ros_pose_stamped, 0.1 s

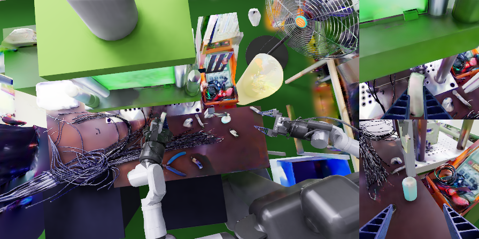R 360 -109 157, 59 72 -35, 77 -64 0, 69. L 535 333 325, 70 -48 -53, -56 -83 0, 18. Camera 407 302 1316, 10 -4 -99, -39 -92 0
right_pose: {position: {x: 0.3600, y: -0.1090, z: 0.1568}, orientation: {x: -0.744, y: -0.350, z: -0.514, w: 0.244}}
right_gripper: {position: 0.0694}
left_pose: {position: {x: 0.5353, y: 0.3329, z: 0.3255}, orientation: {x: 0.836, y: -0.258, z: 0.462, w: 0.144}}
left_gripper: {position: 0.0183}

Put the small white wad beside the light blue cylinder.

right_pose: {position: {x: 0.3601, y: -0.1090, z: 0.1569}, orientation: {x: -0.744, y: -0.350, z: -0.514, w: 0.244}}
right_gripper: {position: 0.0699}
left_pose: {position: {x: 0.5134, y: 0.3193, z: 0.2996}, orientation: {x: 0.833, y: -0.269, z: 0.460, w: 0.150}}
left_gripper: {position: 0.0144}
